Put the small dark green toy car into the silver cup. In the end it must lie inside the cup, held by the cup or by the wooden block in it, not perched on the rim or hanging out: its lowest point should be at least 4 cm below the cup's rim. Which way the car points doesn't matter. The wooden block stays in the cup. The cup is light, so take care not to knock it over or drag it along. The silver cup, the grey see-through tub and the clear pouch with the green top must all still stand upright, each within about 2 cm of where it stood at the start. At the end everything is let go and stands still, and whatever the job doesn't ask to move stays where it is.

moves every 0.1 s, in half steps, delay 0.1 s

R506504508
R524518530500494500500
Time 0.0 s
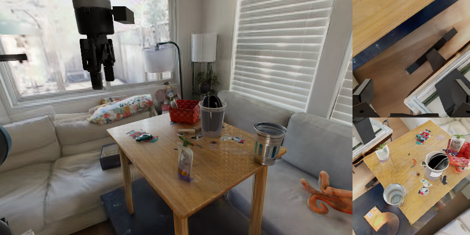C522 R454526365499600500501500400085

R549542564500488500500
R573572606500480500500
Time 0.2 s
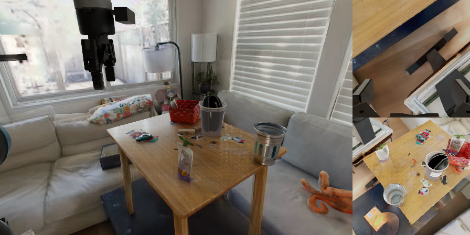C522 R456528367499600500502500400085

R586608651500474500500
R589646693500468500500
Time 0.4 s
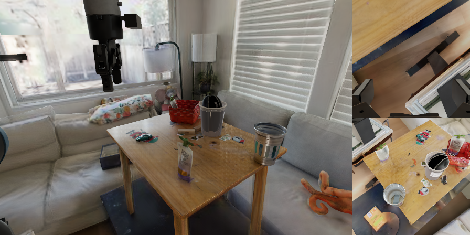C522 R461532373499600500507500400085

R567626662500474500500
R551654685500472500500
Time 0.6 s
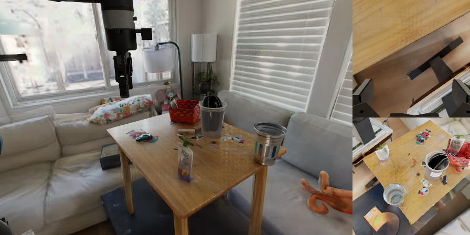C522 R467540385499600500513500401085

R528682701499470498500
R515650662500476500500
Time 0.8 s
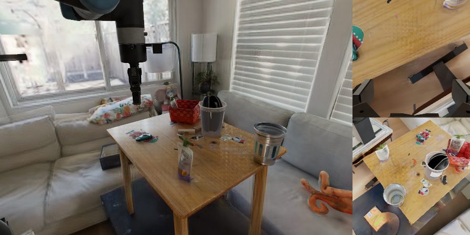C522 R470551398499600500520500402085

R495676676499474498500
R475690677500472500500
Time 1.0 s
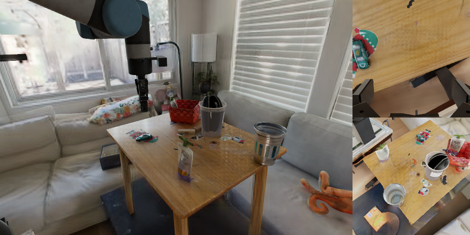C522 R470561409499600500525500403085

R474654637500478500500
R460660632500478500500
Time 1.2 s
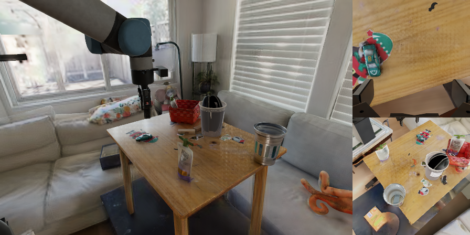C522 R469570416500600500529500404085

R454648615500480500500
R457624594500484500500
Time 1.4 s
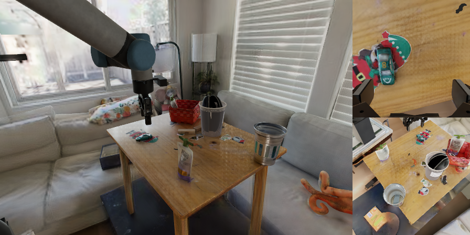C522 R467580425500600500534500406085

R467590565500490500500
R477556539500494500500
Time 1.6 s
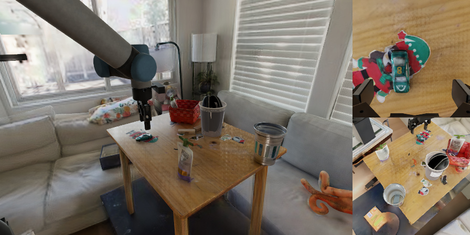C522 R465586429500600500537500407085

R487532518
R492518509
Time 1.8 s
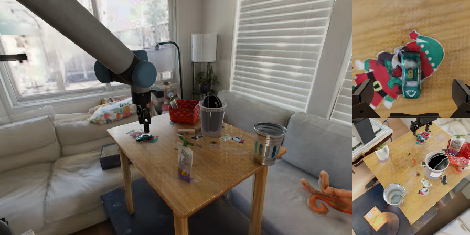C522 R464588431500600500538500407085

R495510504
R496506501
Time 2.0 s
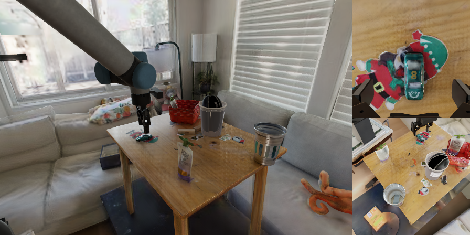C522 R464589432500600500538500407085

R497504500
hold
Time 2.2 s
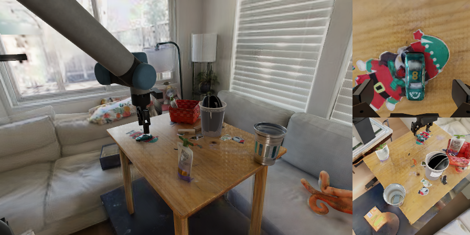C522 R463589432500600500538500407085

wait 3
R500512497
R499536493500498500500
R501548492
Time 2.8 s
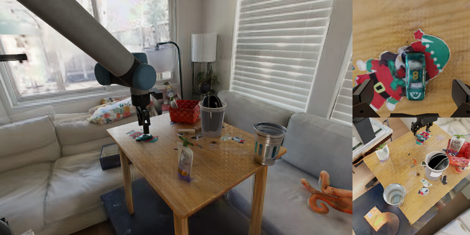C522 R463591432500600500538500407085

R501544492
R501532494
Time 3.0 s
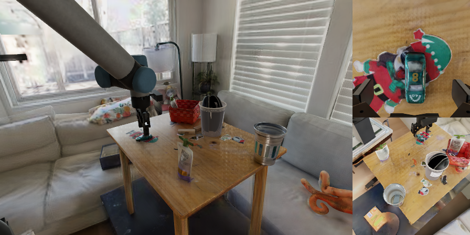C522 R463593431500600500538500408085

R501520494
R500510497
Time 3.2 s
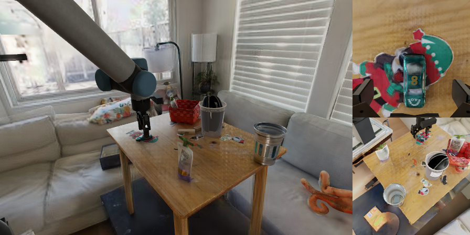C522 R463595431500600500539500408085

R500506497
R500504497
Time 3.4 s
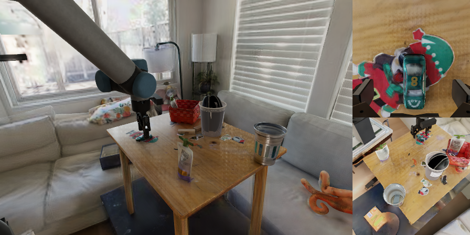C522 R463595431500600500539500408085

R500502497
hold
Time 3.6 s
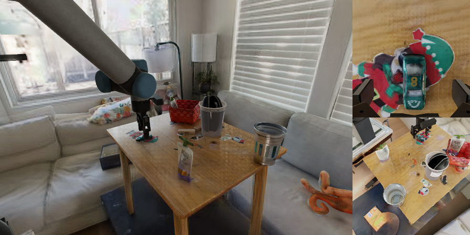C522 R463596431500600500539500408085

hold
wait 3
R500498500500498500460
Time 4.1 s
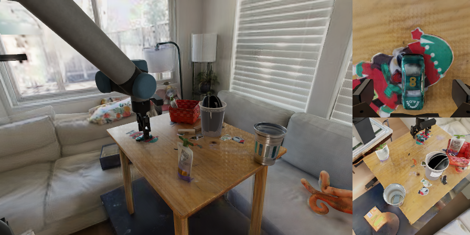C522 R463596431500600500539500408085

R500498500500498500460
R500498500500498500460
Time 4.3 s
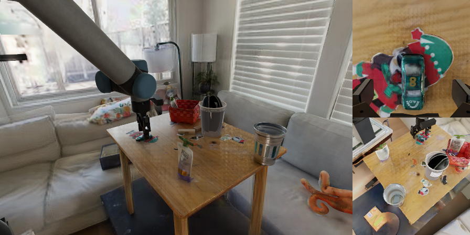C522 R463596431500600500539500408080

hold
R500498500500500500460
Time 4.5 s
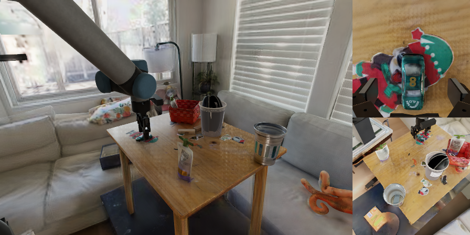C522 R463596431500600500539500408060

R500498500500500500460
R501498502500500500460
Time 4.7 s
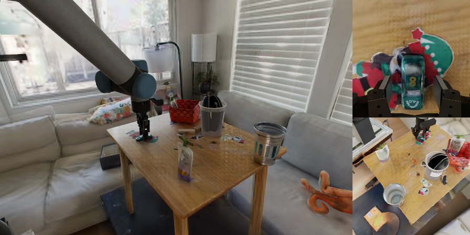C522 R463596431500600500539500408043

R501498502500500500460
R501498502500500500460
